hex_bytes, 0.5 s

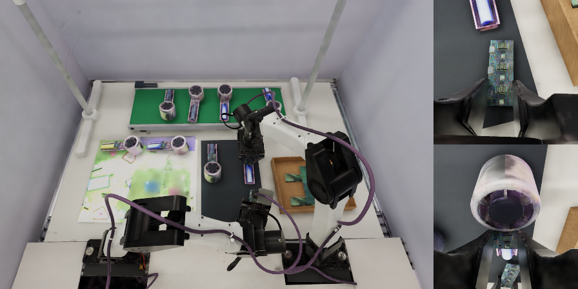R 128 801 426, 2 98 19, 100 -2 2, 27. L 133 822 255, 19 44 88, 98 1 -22, 28. Camera 851, 1 86 52, 100 -2 0

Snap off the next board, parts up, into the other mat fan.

8008008008008008008A57AF8028308117FB7FB888
